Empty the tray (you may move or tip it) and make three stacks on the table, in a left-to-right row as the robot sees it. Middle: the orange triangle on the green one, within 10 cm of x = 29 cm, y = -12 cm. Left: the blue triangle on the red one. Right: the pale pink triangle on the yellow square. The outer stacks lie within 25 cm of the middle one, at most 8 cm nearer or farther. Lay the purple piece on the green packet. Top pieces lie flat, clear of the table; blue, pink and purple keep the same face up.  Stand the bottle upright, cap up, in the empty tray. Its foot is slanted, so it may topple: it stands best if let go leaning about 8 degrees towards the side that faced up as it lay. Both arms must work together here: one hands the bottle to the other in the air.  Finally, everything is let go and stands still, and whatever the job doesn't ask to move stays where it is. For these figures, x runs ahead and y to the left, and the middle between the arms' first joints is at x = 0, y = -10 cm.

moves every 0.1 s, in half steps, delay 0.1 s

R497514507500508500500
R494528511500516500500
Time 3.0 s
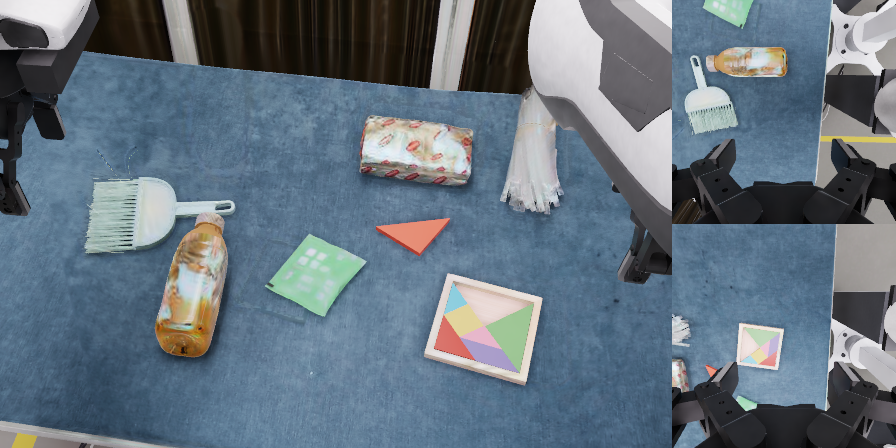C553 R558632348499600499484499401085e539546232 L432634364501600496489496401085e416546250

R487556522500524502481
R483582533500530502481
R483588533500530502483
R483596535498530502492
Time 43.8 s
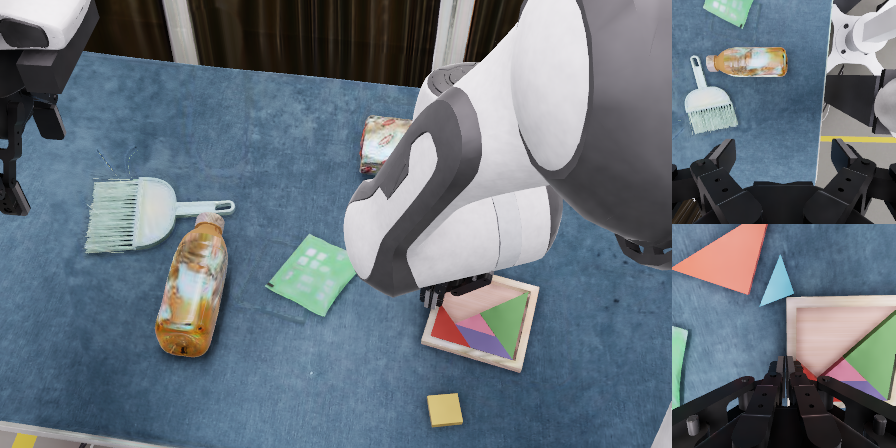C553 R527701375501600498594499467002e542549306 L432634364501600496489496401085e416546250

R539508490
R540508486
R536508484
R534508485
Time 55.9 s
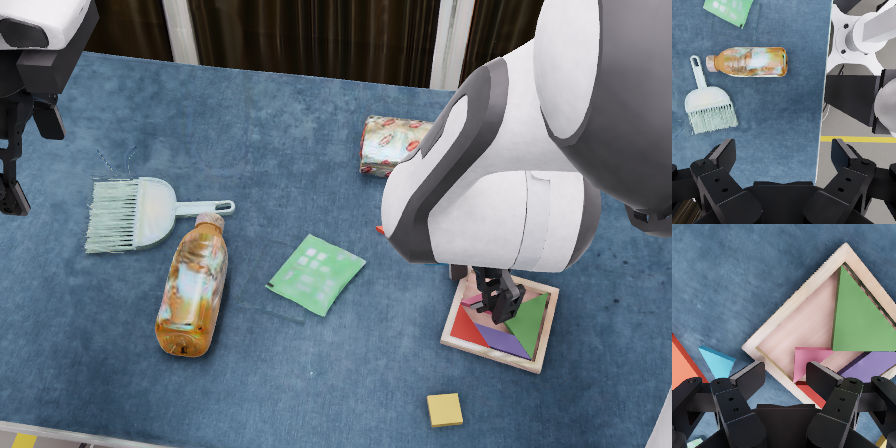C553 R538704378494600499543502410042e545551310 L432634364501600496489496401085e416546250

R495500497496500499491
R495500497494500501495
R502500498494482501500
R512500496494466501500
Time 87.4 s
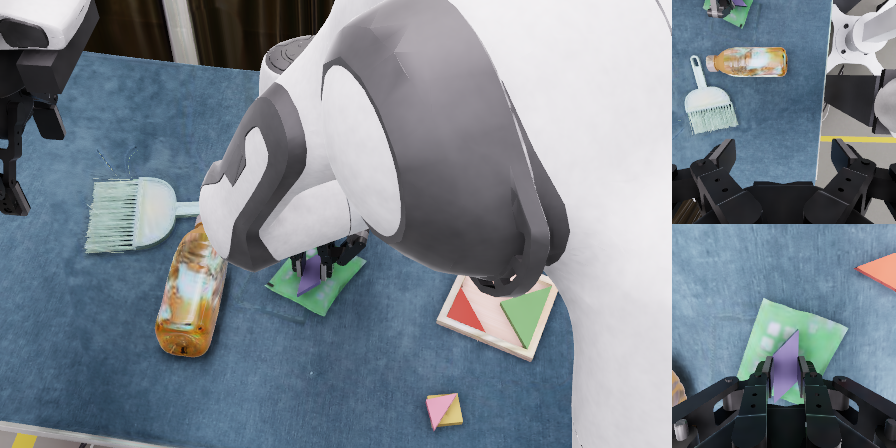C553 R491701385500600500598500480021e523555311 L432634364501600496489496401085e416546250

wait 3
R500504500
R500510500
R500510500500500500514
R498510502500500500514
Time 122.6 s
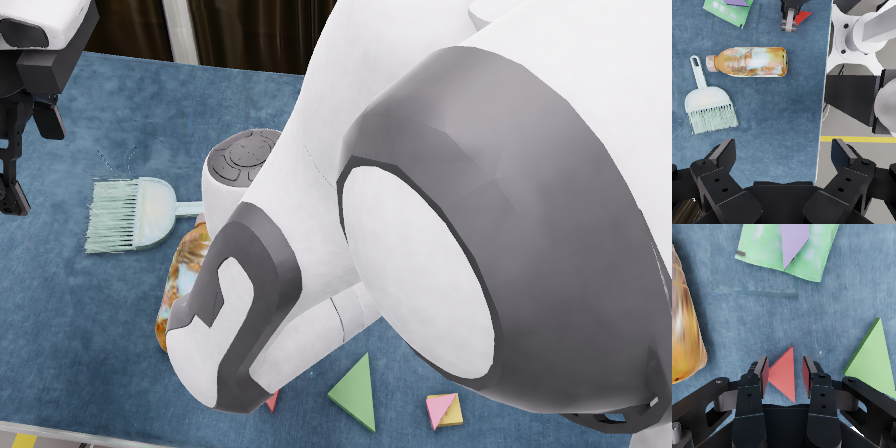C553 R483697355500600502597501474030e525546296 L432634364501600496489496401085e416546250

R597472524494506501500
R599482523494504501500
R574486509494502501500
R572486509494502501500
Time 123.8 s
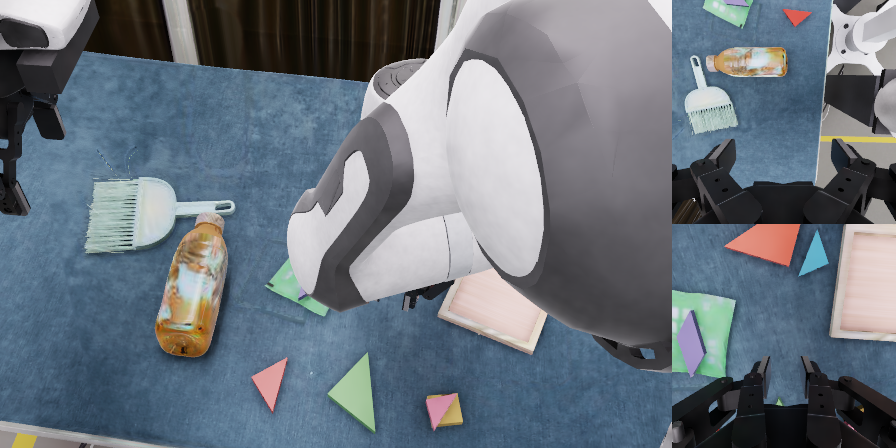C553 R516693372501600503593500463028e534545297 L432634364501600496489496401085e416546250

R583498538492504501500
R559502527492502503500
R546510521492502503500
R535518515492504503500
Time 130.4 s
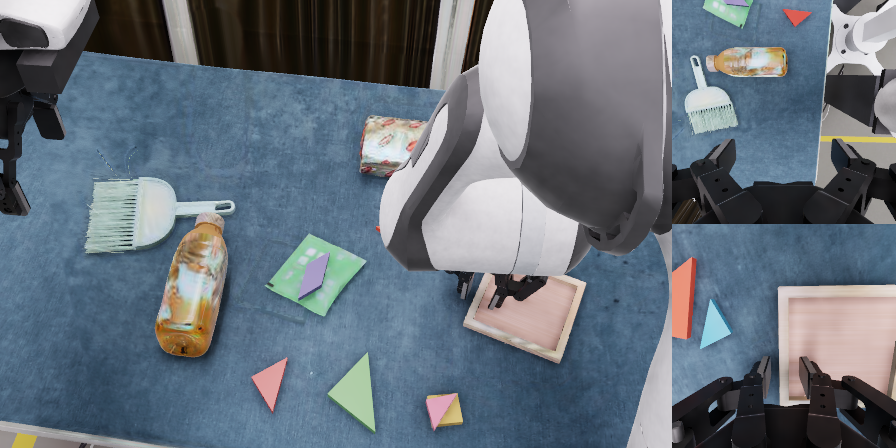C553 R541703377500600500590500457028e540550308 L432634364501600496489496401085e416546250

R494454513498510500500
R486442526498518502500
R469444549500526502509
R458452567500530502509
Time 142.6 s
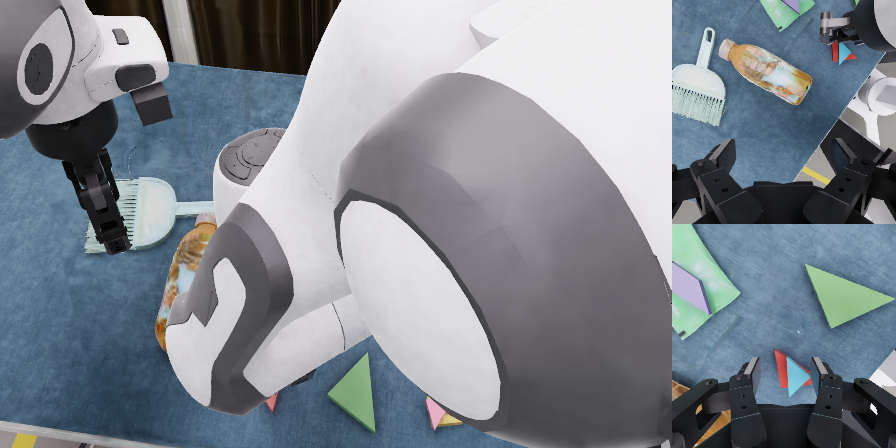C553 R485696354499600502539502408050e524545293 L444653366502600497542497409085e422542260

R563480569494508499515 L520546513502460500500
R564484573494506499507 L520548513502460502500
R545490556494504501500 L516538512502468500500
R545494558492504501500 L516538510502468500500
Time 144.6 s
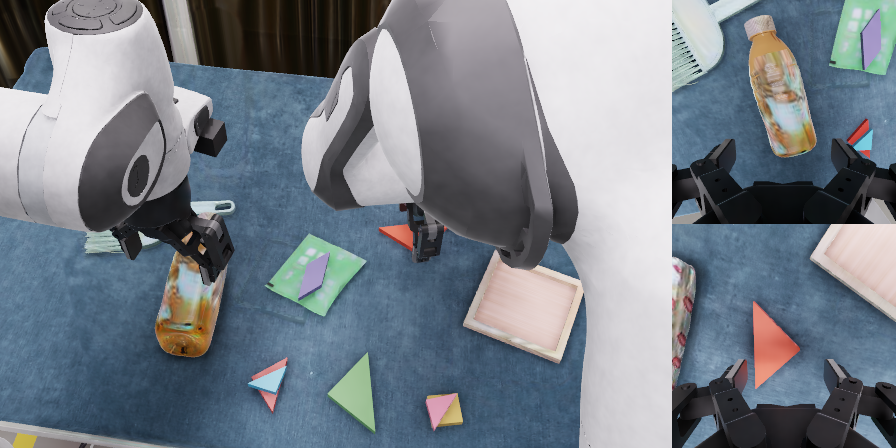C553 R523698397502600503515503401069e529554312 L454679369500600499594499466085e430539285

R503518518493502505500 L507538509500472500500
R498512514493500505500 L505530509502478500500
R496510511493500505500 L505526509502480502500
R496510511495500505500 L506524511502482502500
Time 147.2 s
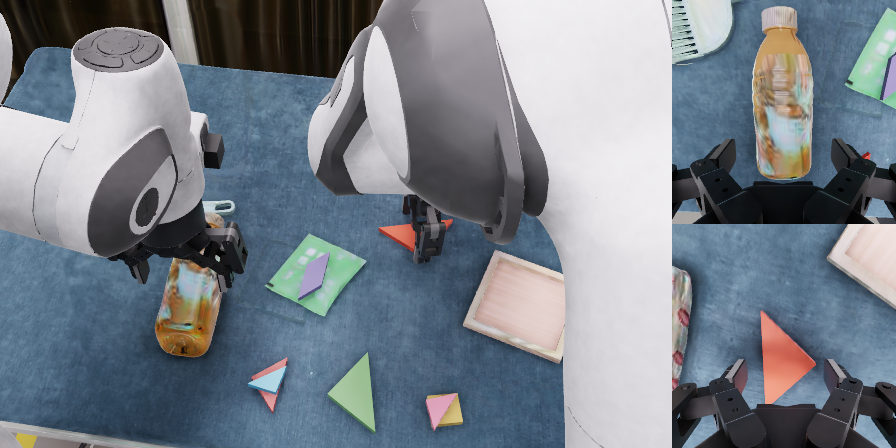C553 R523703400499600500513500401069e529559318 L456687370500600500599501488085e430540298

R509500491 L500564498
R507504491 L502566498
R505508493 L502562498
R505512493 L500550500
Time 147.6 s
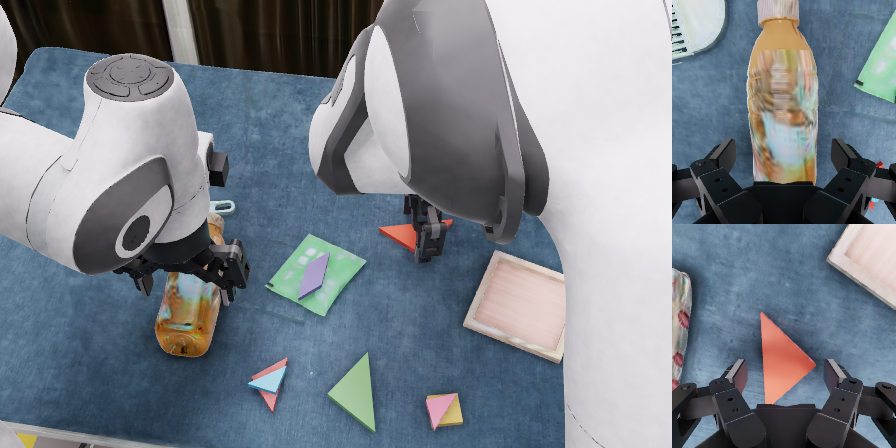C553 R524703400499600500513500401069e529559318 L456695370498600501599502488085e428542307

R505516493 L501538504
R505514495 L501526506498498498492
R504512497 L503516506500498498492
R504508497 L505510505500498498460
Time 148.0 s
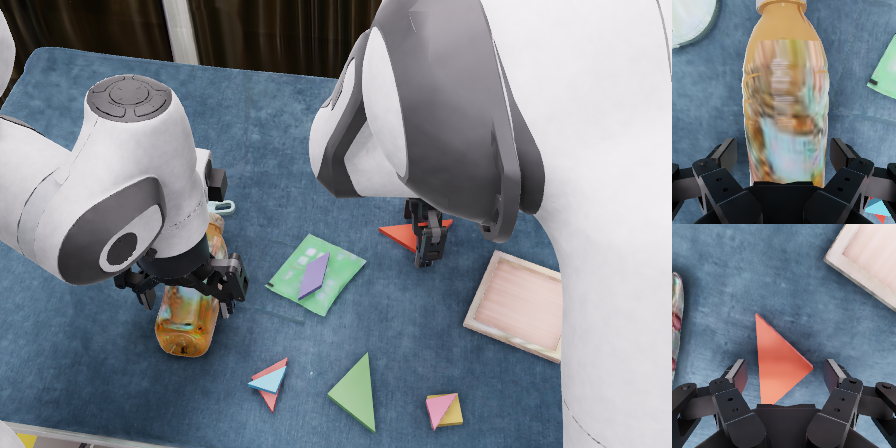C553 R524705399499600499513499401069e528560319 L455700370500600500599500489080e426544315

R502504500 L505506503500500500460
R502500500 L505492503500500500460
R502496500 L504478501500500500460
R502492500504498499460 L502458502500500500460
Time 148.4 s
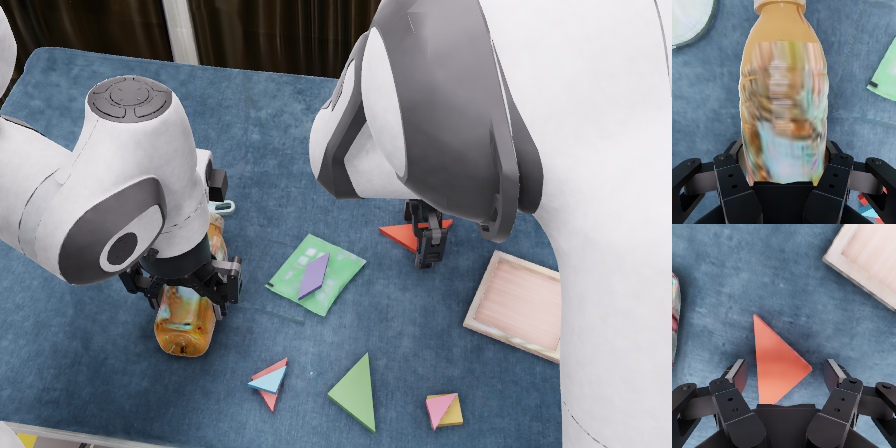C553 R524705399499600498513498401069e528560319 L456701370500600499599500489060e425544316

R502490502504498499460 L500440502502502502460
R504490497502498498460 L493432509503512504460
R505494491502500498460 L486430514505520505490
R505482483500500498460 L483428521505536503490
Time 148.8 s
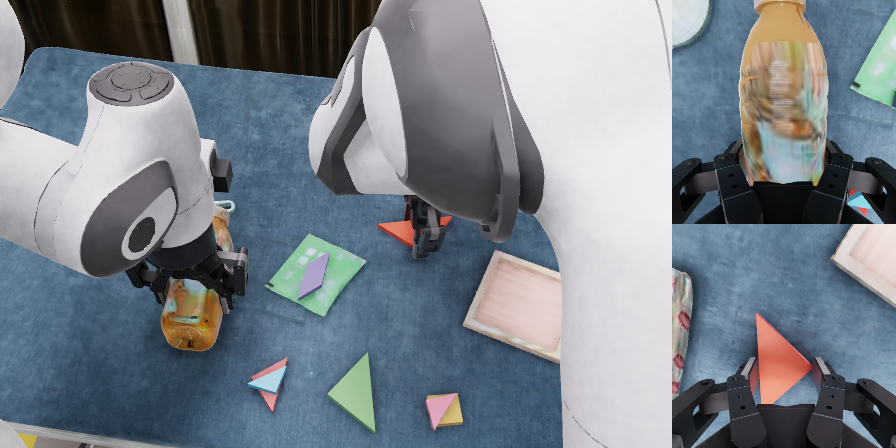C553 R524704400499600500513500401047e528560319 L458696370502600498599498489060e427543311

R507470477500500498460 L486428526505546503490
R500456462500502498460 L489430532504554501490
R494444446500504498460 L495432535506556501490
R484438424500506498490 L497442533506552499490
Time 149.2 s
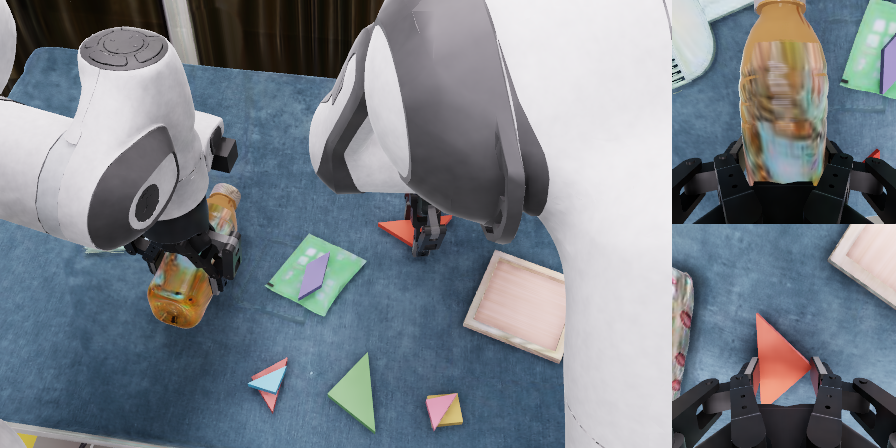C553 R524703400499600500513500401045e529558317 L456689374500600500595500468060e429541303

R475438405499508496490 L498452529506548497490
R471442393499510496490 L498458525506544497490
R470454385499510496490 L499464522505540495490
R472466381500510498490 L501466522505538495490
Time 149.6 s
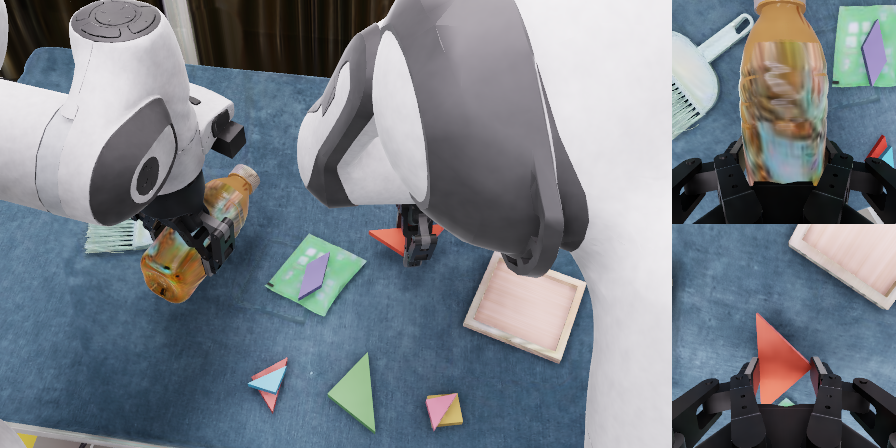C553 R520696390499600499511499401045e529552309 L456684379501600503585500448060e429540300

R472476381502510498490 L503468522507538493490
R482482408504510497490 L505470517505530495490
R482486412506510497490 L505472519507530493490
R480486412506510499490 L505472521509532493490
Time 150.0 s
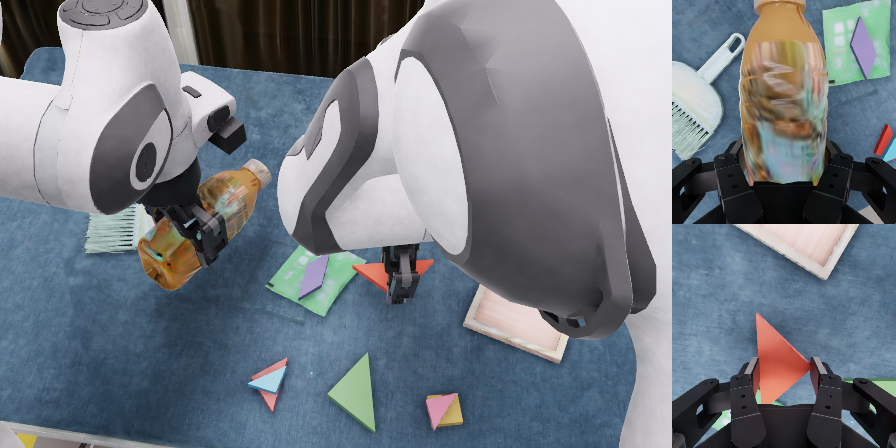C553 R514695376499600497507497400045e530547301 L456683381504600504576500435060e429540300

R475486403508510499490 L506472525511534490490
R479486418508508499490 L504474524511528490490
R477486415508508499490 L504476526511528490490
R474488411506510501490 L506478525512530488490
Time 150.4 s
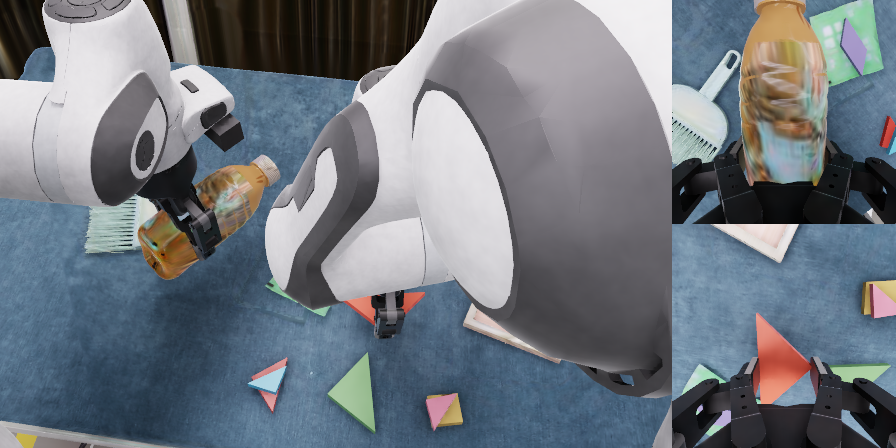C553 R511695365500600497504497400045e531545295 L456681383508600505566499425060e428540300

R469490404506510501490 L509480529512532486490
R475490419506508501490 L508482525510526488490
R474500421508510501490 L509484531512532484490
R477510429508512501490 L510484537515538479490
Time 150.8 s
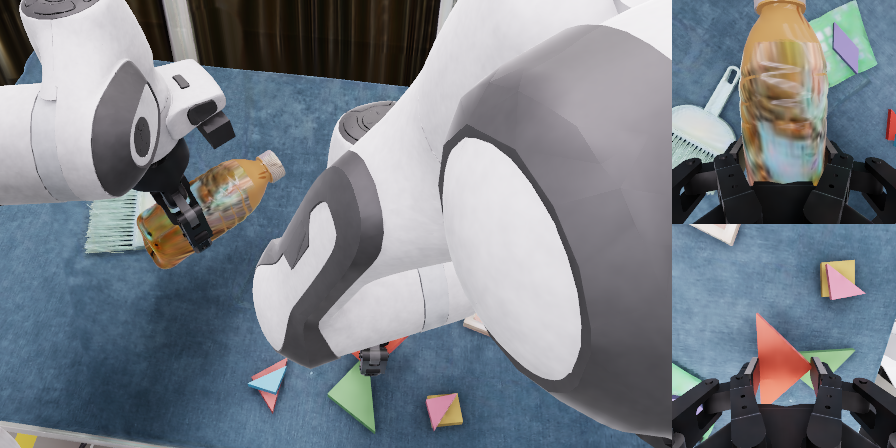C553 R507695354500600496501496400045e532543290 L456680386514599507556499417060e428540300

R483510442506510501490 L509486535513532482490
R487514455506508501490 L510490539515534479490
R491516467506508501490 L511490543514538476490
R493518479506508501490 L513490547515542467490
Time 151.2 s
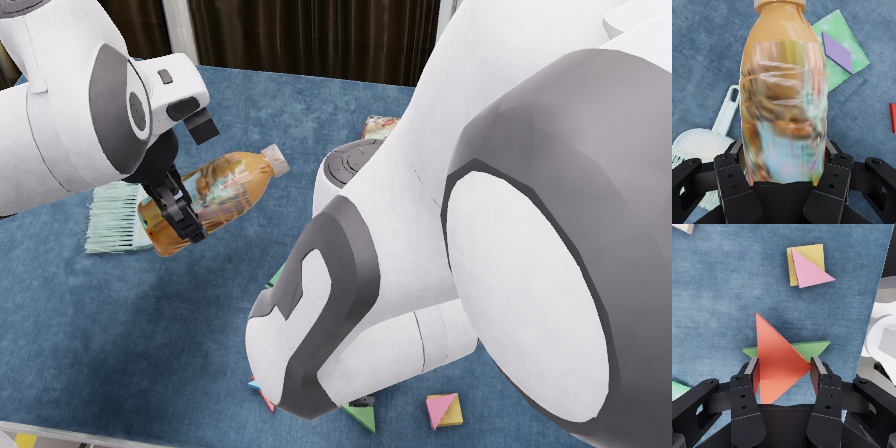C553 R505697347501600497498497400045e532542288 L456680389524597509542499409060e427540302

R494522485506506501490 L515490546515544463490
R494520489504506501490 L514488538512532470490
R495518491504506501490 L514488538510530470490
R497516492 L514486536510528470490
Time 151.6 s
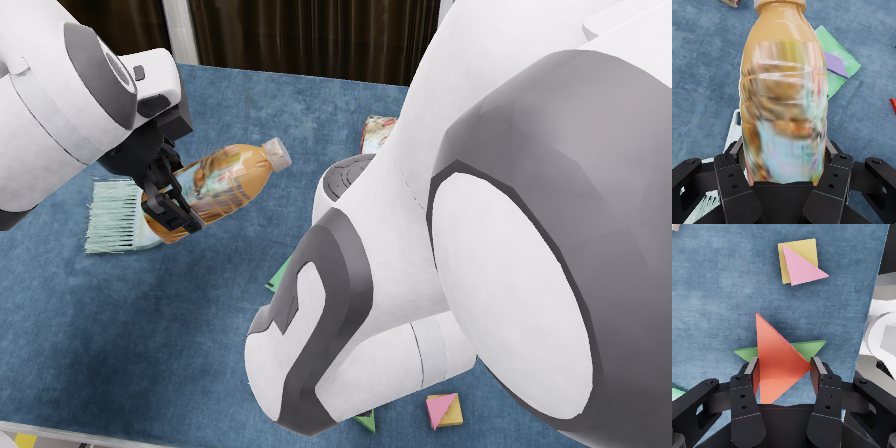C553 R504699345500600498496498400045e531543289 L457680393538592508525498403060e426541307

R497514494 L514484536509526468490
R499510496 L509484533509518476490
R499508496 L509486533508518474490
R499506496 L511484531508518472490
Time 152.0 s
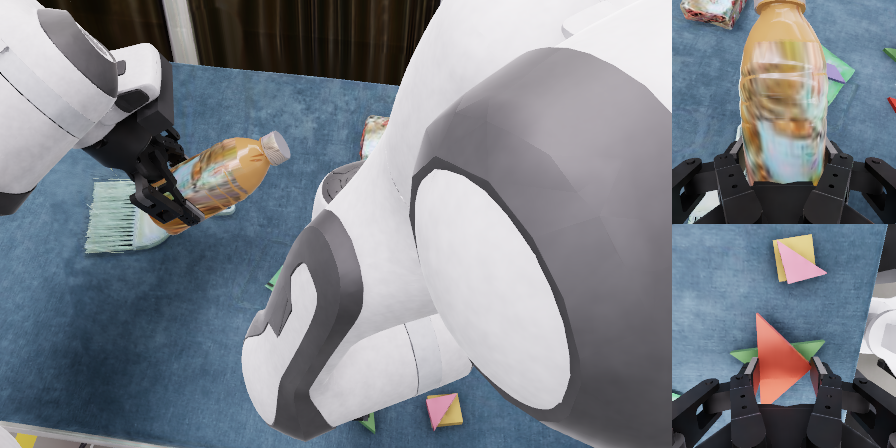C553 R504700345500600498495498400045e530543290 L457680396548587505515498401060e424543312

R499506496 L512484528506516473490
R499506496 L510484529506514475490
R499506494 L510484529507512477490
R499504494 L512482524507510481490
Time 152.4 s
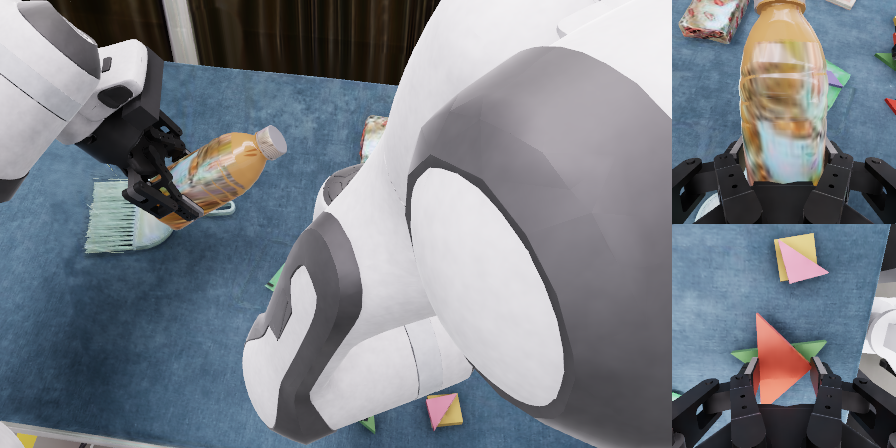C553 R504700345500600499495499400045e530543291 L457680398556583502508497400060e422544316

R497502496 L511482521508506485490
L511482517506504489490
L510480513507504491490
L510480513507504491490
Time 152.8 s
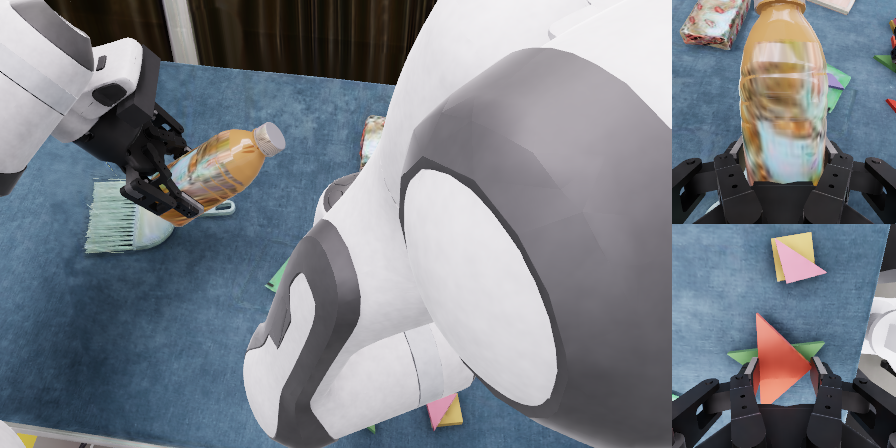C553 R504701344500600500495500400045e529544291 L457681399559581501505497400060e421545318

L510480511507504491490
L508482511505502493490
L503486506503500495490
L502492502
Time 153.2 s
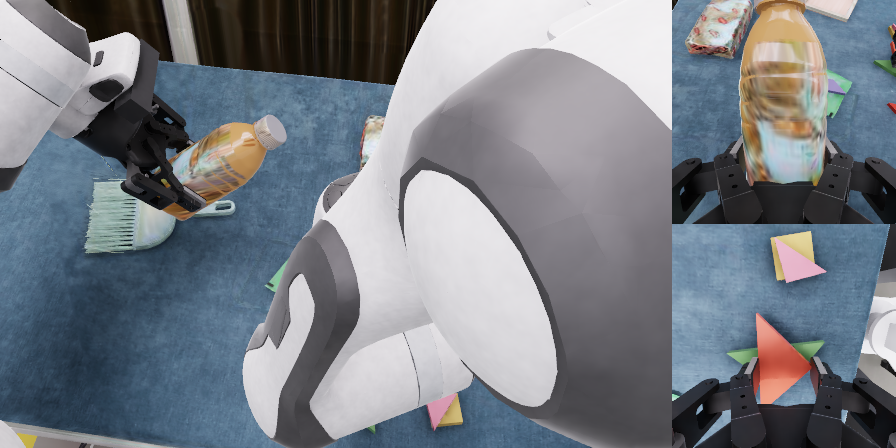C553 R504701344500600500495500400045e529544291 L458679401562579502504499400060e421545318

L502496498
L501498496
L501498496
L501498496
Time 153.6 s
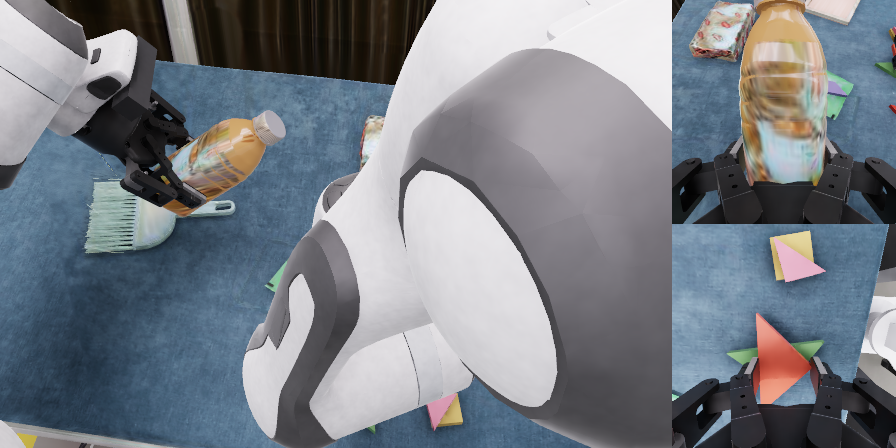C553 R504701344500600500494500400045e529544291 L458678401563578502504500400060e421545318

L501498496
L499498496
L499498496
L497498496
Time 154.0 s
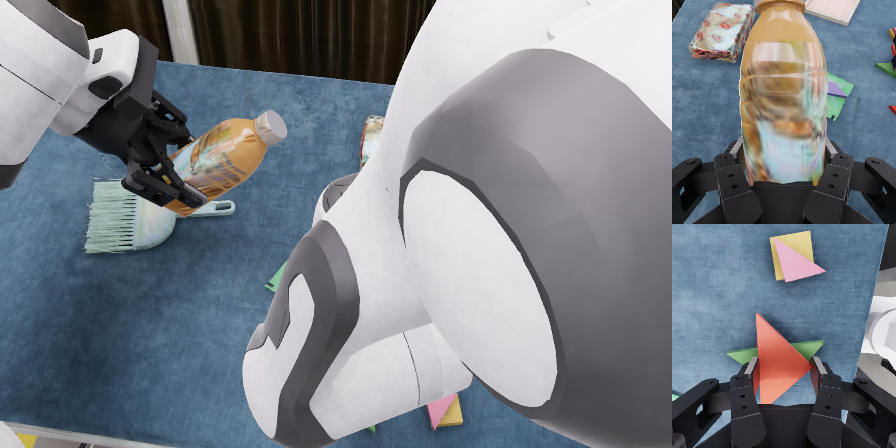C553 R504701344500600500494500400045e529544291 L459678401563578502504500400060e421545318

L497500496
L499502494
L499502496
hold
hold
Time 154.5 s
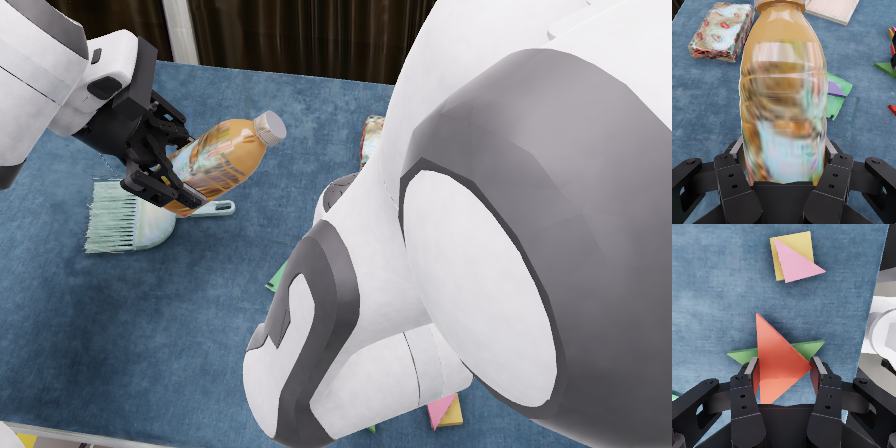C553 R504701344500600500494500400045e529544291 L459678401562578502504500400060e421545317

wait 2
R500504500 L506500499499502496490
R502510500 L510500498501504492490
R502510500500498500514 L525500494500510484490
R502512500500498500514 L537500492500516476490
R502496498500498500514 L547502491501518469490
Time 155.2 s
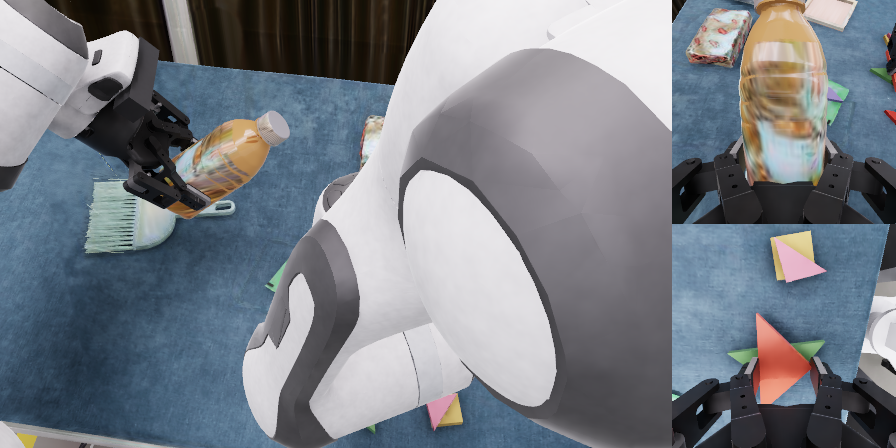C553 R504701344500600500494500400047e529544291 L461677399565576501502499400060e421545317

R503480495500498500509 L552506496501518467490
R501458496 L557510499501516465490
R501438496500500500500 L559510503501516465490
R503414491 L558510507501514467490
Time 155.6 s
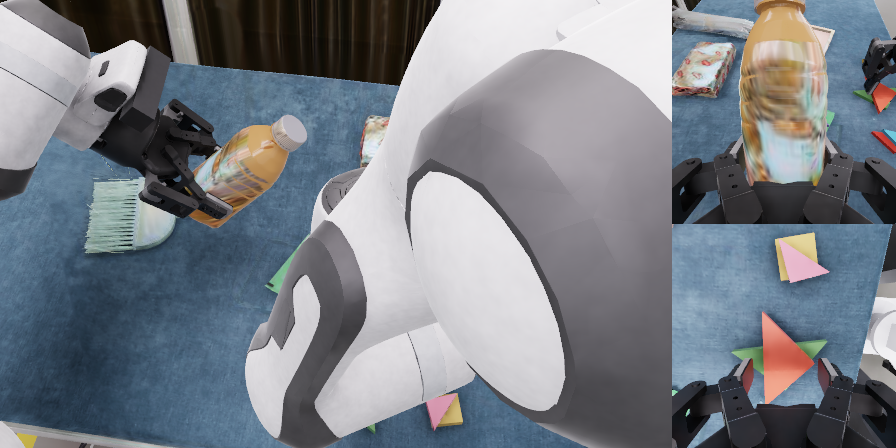C553 R504699345500600501495501400059e531543289 L469676395575566495495498400060e420546320

R504396487498504500500 L556510508499514470490
R506386485 L552510510499512470490
R508382485498506500500 L552508508499510470490
R514384488 L550508509499510470490
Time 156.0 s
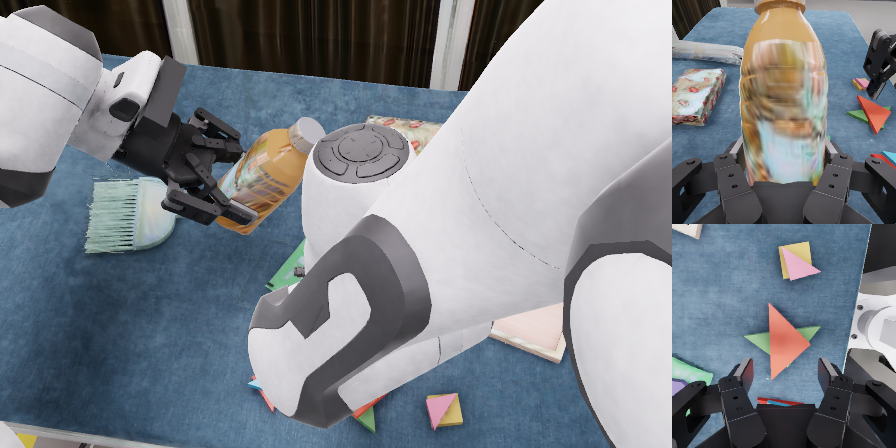C553 R502687346500600500494500400059e540540278 L477676394582556490489498401060e420549325

R517386491500506500500 L550508507500508472490
R518390501500506498507 L550508507500508472490
R520392509502506498507 L552506506499508470490
R521394515501504496505 L552506506499508470490
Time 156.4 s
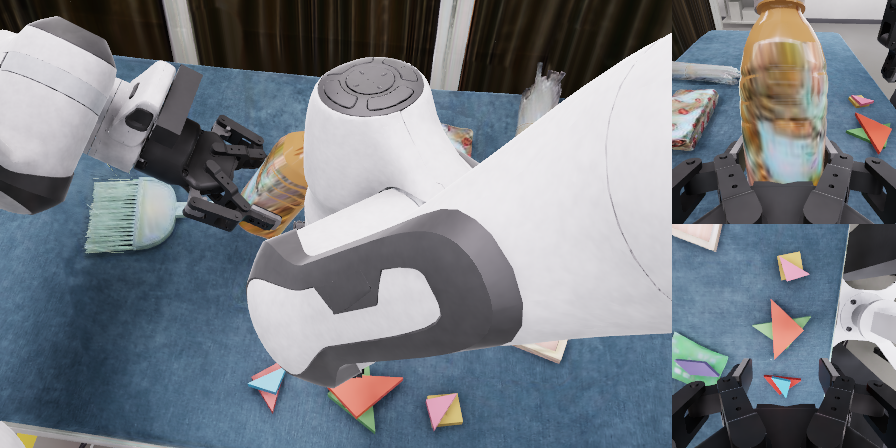C553 R502671346498600500491500400063e551539265 L484676392587547486485498401060e420551329

R522400527501504496507 L552506508499506470490
R524406539499506496507 L552506508497506470490
R525412547499506494507 L554506506497506468490
R525424559499506494507 L554504506497506468490
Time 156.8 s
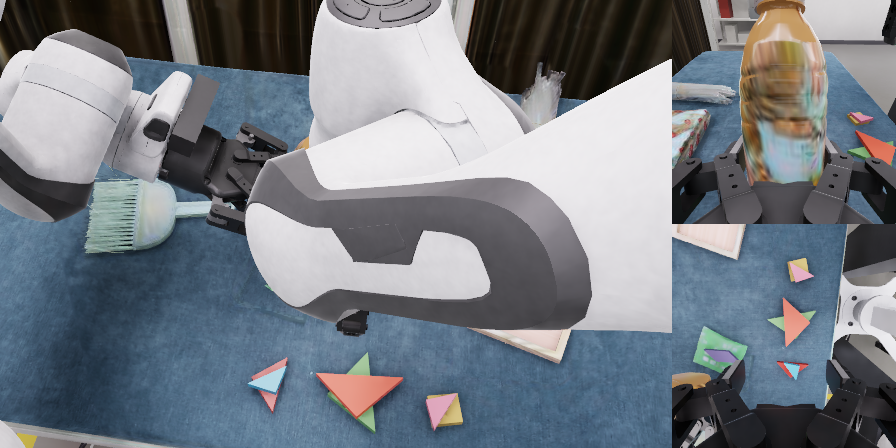C553 R503657351497600501488501401073e556540258 L491676390591537482482498402060e419555334

R526432567497504494507 L554504506497504468490
R527440573497504494506 L554504506497504468490
R529458583495504495505 L554504506497502468490
R528472593495502495505 L554502506497502466490
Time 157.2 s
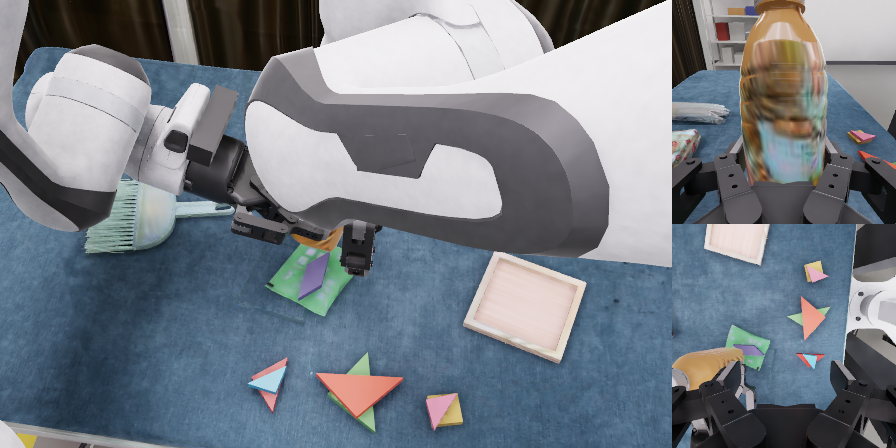C553 R505646360497600503484503401081e555539258 L498676388594527479479498402060e419559339

R529484597493502493500 L554502506497502466490
R523496571493500493500 L540502508498502474490
R518502564493500495500 L536504511498500476490
R515506556493498497500 L532502511498500476490
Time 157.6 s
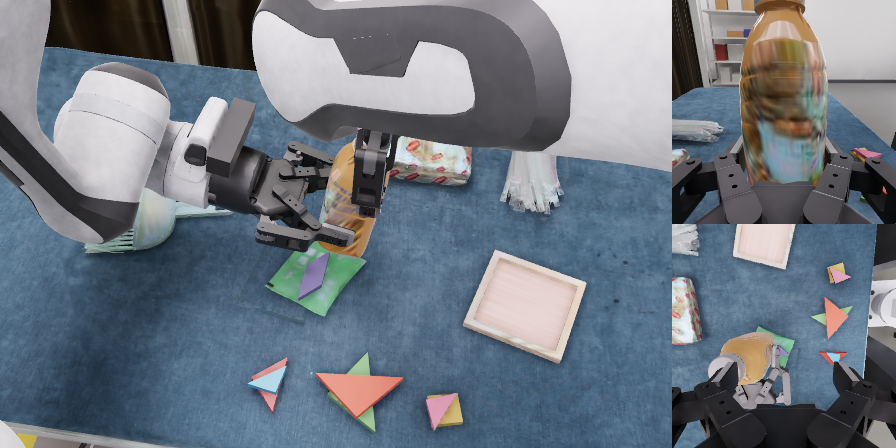C553 R508642373499600504480504402085e551539265 L505676387596517477477498403060e419563344

R514504554493498497500 L532498509498500476490
R514502550492500499500 L530498510499500478490
R512502537492498499500 L524500510501500482490
R511504531492498499500 L522500511501498482490
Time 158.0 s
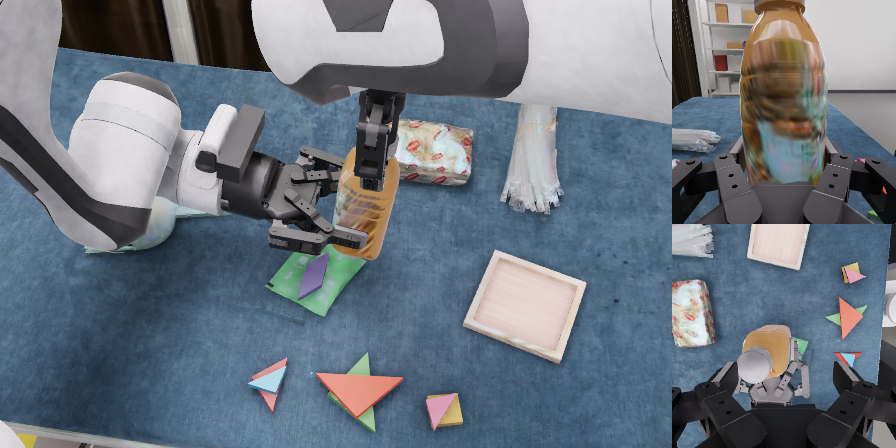C553 R509642380500600504479504402085e547538271 L508676386597511476476497403060e419566347

R510504525494498499500 L520500511502498484490
R509502521494498501500 L518498509500498484490
R509502521494498501500 L518498509500500484490
R509502519494500501500 L518498509500500484490
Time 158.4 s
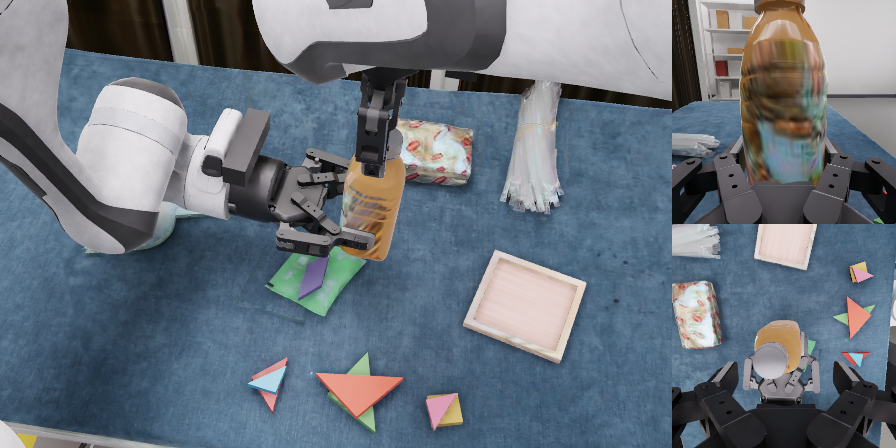C553 R509642384500600504478504403085e545539275 L510676386597508476477498403060e419568348

R509502517494498501500 L516498512502498484490
R508502515494500501500 L516500510502498484490
R508502513494500501500 L516500510500498486490
R507502509494500501500 L514500510500498486490
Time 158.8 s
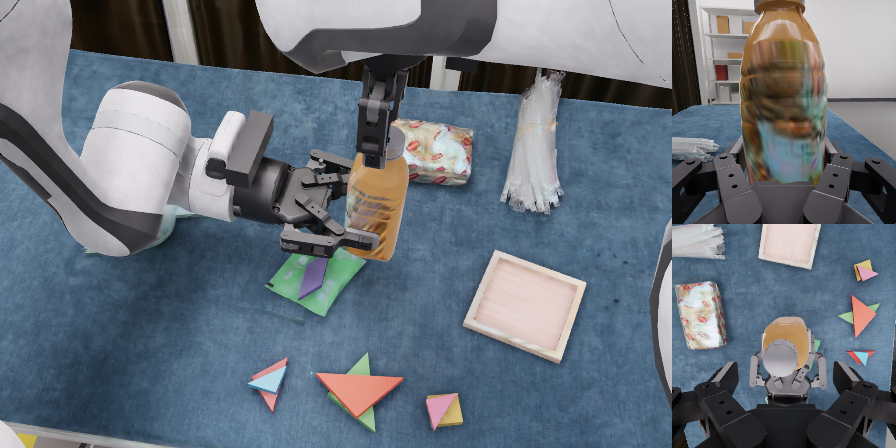C553 R510642386500600504476504403085e544539276 L512676386597505476476498403060e419569349

R507502505492498501500 L512498510500498488490
R506502501492498501500 L510498513502500488490
R506502499492498501500 L508498511502500488490
R506502499494498501500 L508498511502500488490
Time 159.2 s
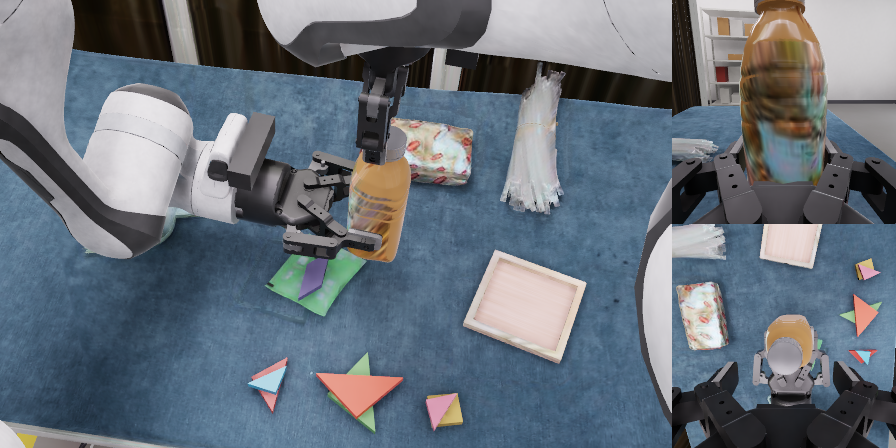C553 R510642388500600504476504403085e544539278 L512676386597504476476498403060e419570350

R506502499494498501500 L505500509500498490490
R506502499494496501500 L503502508501498494490
L499502504
hold
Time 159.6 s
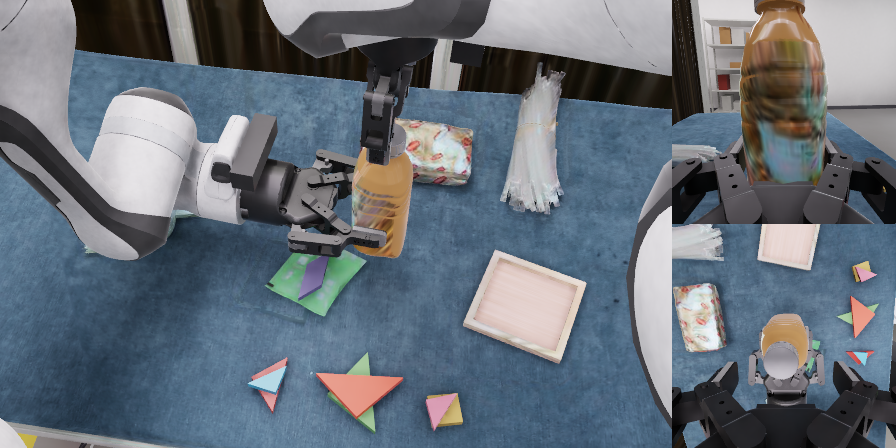C553 R511643387500600502476502403085e543539278 L513676387597500477477500403060e417572351

hold
R496500499 L499496496
L501496496
L499498496
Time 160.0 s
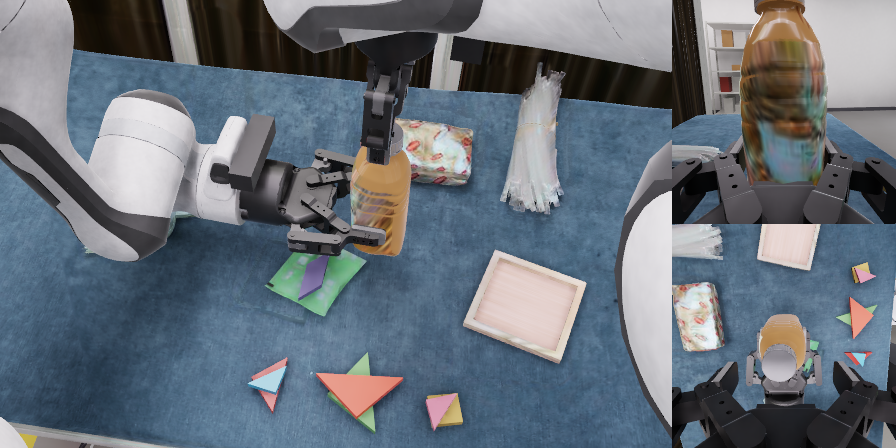C553 R511643387500600501477501403085e543539279 L513676388597499478478500402060e417573352

L499498496
L497498496
L497498496
L497498496
L497500496
L497500496
L497502494
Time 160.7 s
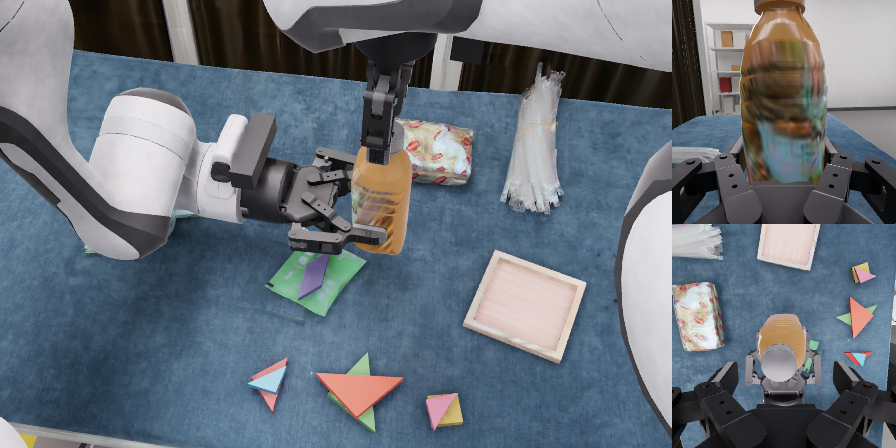C553 R511643387500600501477501403085e543539279 L513676388597499478478500403060e417573352

L499502494
L499504494
L499504496
L500504498
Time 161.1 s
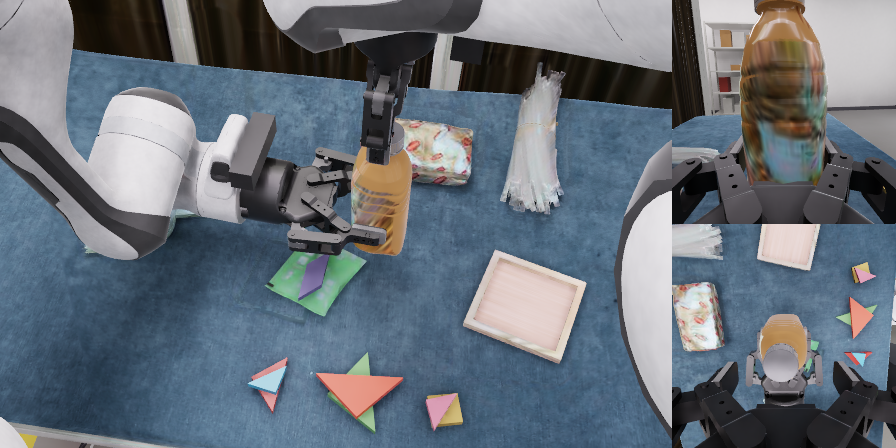C553 R511643387500600501477501403085e543539279 L513676387597500477477500403060e417573352

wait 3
R500516500502502498500
R498534502499502494500
R498554502
R498574502
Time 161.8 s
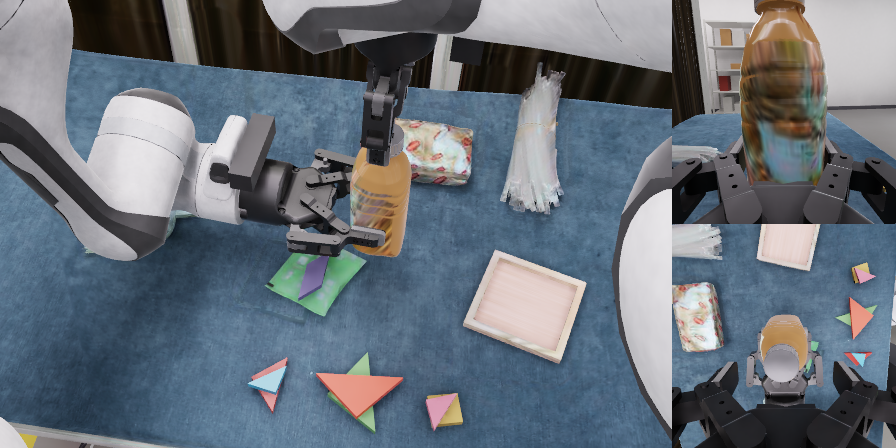C553 R511644387500600500477500403085e542539280 L513676387597500477477500403060e417573351

R499584504
R497584507
R497572507
R495558507506502501500
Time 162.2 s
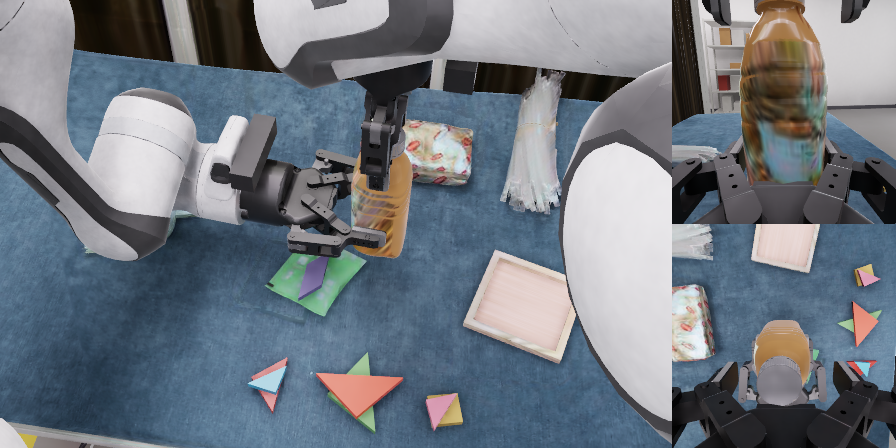C553 R511653387502600498477499403085e540540284 L513676387597500477477500403060e417572351

R495540507506502501500
R495528507506502501500
R495520505506502501460
R495516505506502501460
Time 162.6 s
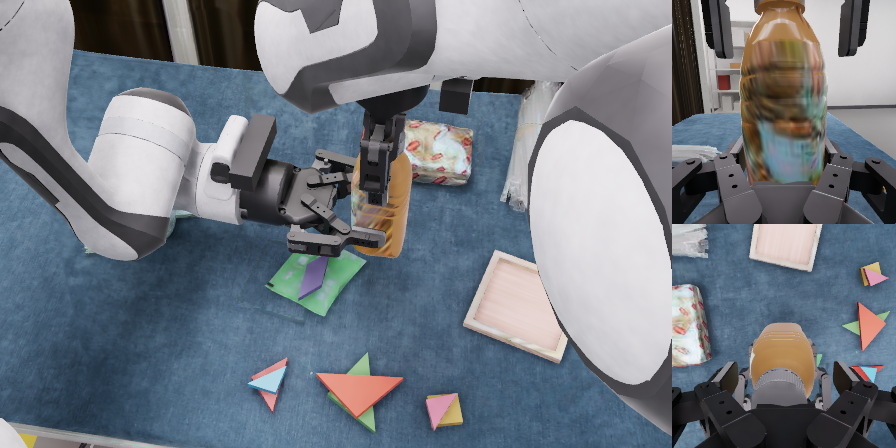C553 R511658387503600498477499403084e539541286 L513676387597500477477500403060e417572351

R495514505506502501460
R495514505506502501460
R495514505506502501460
R496514499504502501460
